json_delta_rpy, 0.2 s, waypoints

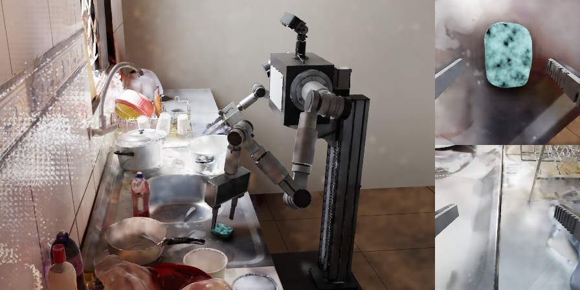R 320 -396 91, 81 2 -59, 2 -100 0, 92. L 356 453 54, 11 -14 -98, -77 -64 0, 79. Camera 519 1838 828, -10 -93 -34, -99 10 0

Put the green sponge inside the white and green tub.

{"right": {"rotation": {"roll": 0.1, "pitch": 0.0, "yaw": 0.0}}, "left": {"position": {"x": 2.1, "y": -4.1, "z": -27.5}, "rotation": {"roll": 0.1, "pitch": 0.5, "yaw": -0.2}, "grip": 0.87}}
